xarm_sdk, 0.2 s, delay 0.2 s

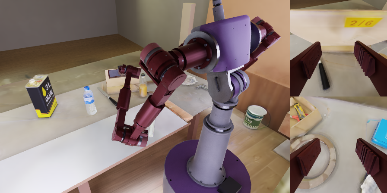R 603 -188 172, 65 16 -74, 24 -97 0, 53. L 580 228 216, 77 -35 -54, -40 -92 1, 49. Camera -460 801 804, 67 -51 -55, -61 -79 0
right.set_servo_cartesian([603.1, -188.3, 172.4, -179.9, -41.9, 13.9])
right.set_gripper_position(489)
left.set_servo_cartesian([580.0, 228.1, 215.8, 178.6, -57.4, -22.6])
left.set_gripper_position(457)

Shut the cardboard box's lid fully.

left.set_servo_cartesian([629.9, 204.9, 241.2, 179.8, -57.2, -23.7])
left.set_gripper_position(461)
